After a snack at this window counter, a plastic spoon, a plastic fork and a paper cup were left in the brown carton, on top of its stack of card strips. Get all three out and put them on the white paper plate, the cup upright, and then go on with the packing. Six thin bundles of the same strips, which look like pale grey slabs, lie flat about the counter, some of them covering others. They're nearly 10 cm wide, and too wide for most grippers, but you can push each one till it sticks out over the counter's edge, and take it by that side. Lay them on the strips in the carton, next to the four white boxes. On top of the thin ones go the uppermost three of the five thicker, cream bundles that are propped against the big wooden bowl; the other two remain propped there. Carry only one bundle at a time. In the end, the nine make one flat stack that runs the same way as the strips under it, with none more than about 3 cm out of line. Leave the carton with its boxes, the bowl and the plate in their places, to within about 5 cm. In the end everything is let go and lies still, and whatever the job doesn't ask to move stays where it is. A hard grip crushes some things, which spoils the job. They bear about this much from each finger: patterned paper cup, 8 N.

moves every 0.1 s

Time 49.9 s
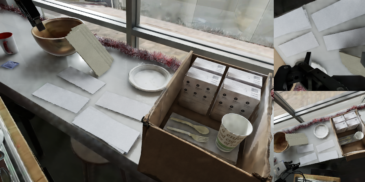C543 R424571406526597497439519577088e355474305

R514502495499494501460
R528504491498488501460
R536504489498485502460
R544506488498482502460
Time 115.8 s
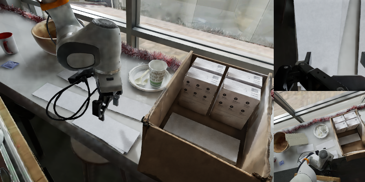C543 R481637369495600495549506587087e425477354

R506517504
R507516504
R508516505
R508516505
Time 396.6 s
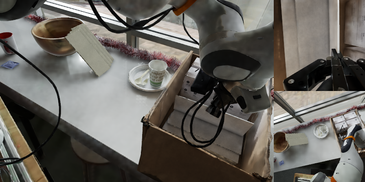C543 R570618360494595531549476584003e462511334

R497489496
R495492494
R493495493
R493497495
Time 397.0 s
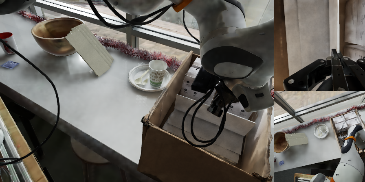C543 R570616358495595530549476584003e461510334

R495498498
R496498500
R497498501
R498498501
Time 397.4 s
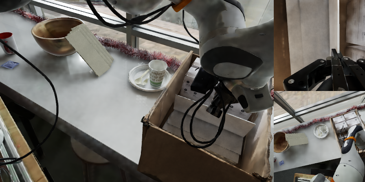C543 R569616358495595530549477584003e461509334

R498498501
R499498501
hold
hold
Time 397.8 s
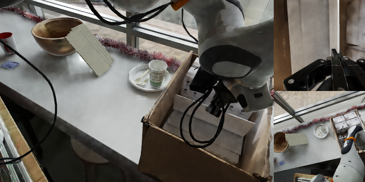C543 R569615357495595530549476584003e460508334

hold
hold
hold
hold
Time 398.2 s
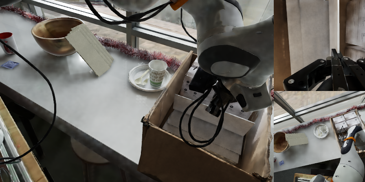C543 R569615358495595530549476584003e460508334

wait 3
R506500508
R510500516500501500497
R511500516
R514501518500503500497
R515504517499503500497
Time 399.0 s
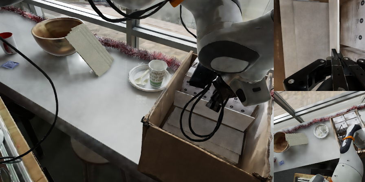C543 R570614362496595531549475584003e460508335

R516506517499503501497
R515507514499503501497
R513511509
R510513505
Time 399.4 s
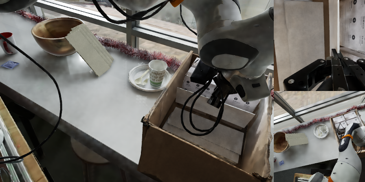C543 R572614365497595531550474583003e461510336

R508514503
R508514503
R508514503
R508514503
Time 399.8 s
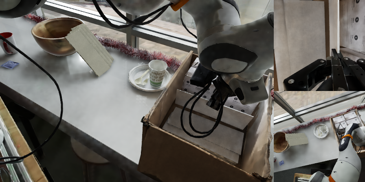C543 R572617366496595531550475583003e462512336

R508511503
R508509503
R509507503
R509506503
R509506503
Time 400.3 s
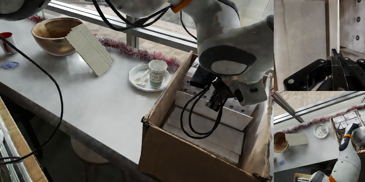C543 R572618366496595531550475583003e462513337

R508506503
R507505503
R506503501
R504500500
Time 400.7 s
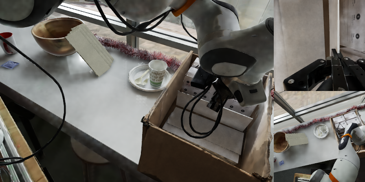C543 R574620367497595530551475582003e463515337

R502498499
R499497499
R497497499
R497498499
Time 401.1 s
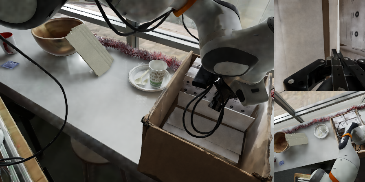C543 R574620366497595530551476582003e464516338

R497499500
R497499500
R498499500
R498499500
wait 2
R496499496
R494499492
